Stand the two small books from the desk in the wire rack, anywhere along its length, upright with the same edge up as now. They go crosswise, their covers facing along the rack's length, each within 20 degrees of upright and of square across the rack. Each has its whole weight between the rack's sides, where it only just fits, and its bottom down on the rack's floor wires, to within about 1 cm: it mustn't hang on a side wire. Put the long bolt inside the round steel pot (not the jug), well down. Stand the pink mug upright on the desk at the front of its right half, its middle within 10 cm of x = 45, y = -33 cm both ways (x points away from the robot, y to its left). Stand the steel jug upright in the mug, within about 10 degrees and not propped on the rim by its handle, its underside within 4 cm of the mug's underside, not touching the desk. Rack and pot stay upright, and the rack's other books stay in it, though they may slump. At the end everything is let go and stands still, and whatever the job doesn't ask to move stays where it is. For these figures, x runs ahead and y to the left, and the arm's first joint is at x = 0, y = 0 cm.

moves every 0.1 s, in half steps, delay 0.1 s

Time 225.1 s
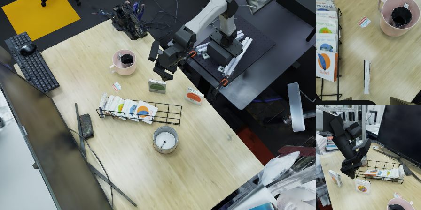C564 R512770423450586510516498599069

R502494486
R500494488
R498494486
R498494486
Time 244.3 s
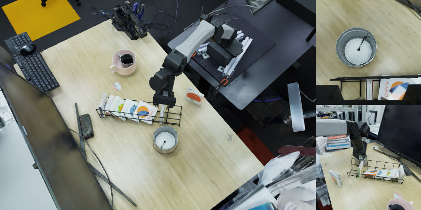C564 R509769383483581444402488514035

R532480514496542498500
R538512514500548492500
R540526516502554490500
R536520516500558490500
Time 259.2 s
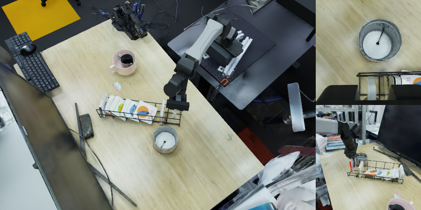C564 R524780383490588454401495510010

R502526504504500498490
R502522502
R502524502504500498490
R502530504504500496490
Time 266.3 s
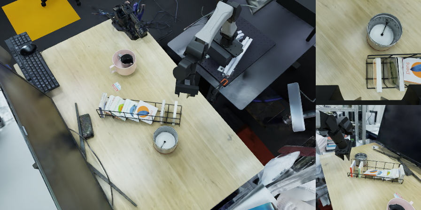C564 R532770394489587451401493511035

R502460504492500506500
R500460502492500506500
R500460502492500506500
R500464502492500506500
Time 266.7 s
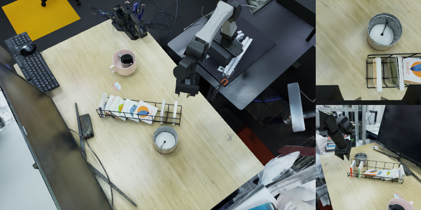C564 R533768395488586450401492511035

R500476502494500504500
R500494502
R500506500
R500512498
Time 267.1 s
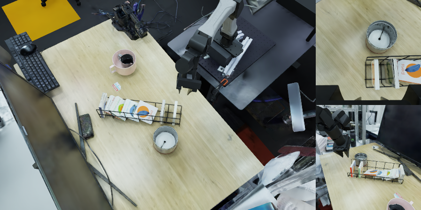C564 R533764395486584448401491511035

R500508496
R500506496
R500506496
R500506498
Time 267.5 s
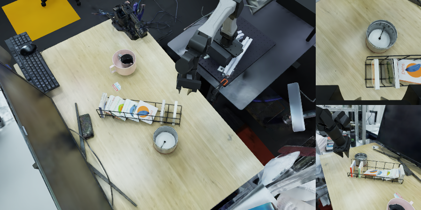C564 R533764395486584448401490511035

R500508498
R500508498
R502506498
R500508500
R500506500
R502508500
R502506500
R500506500
R500506500
R500506500
R500506500
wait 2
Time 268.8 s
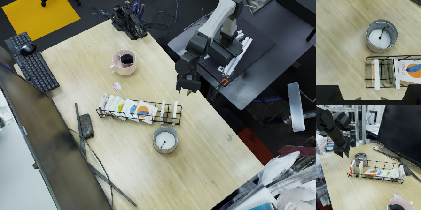C564 R533765395486584448401491511035

hold
hold
hold
hold
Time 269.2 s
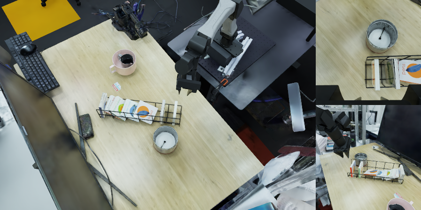C564 R533765395486584448401491511035

hold
hold
hold
hold
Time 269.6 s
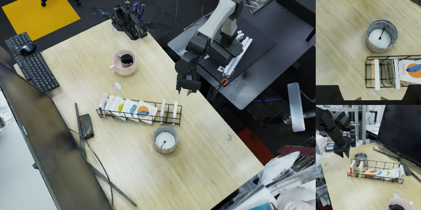C564 R533765395486584448401491511035

hold
hold
hold
hold
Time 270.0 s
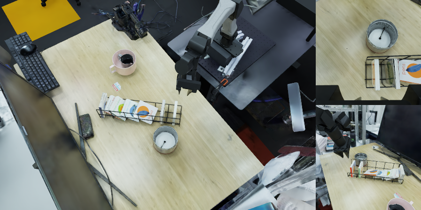C564 R533765395486584448401491511035

done
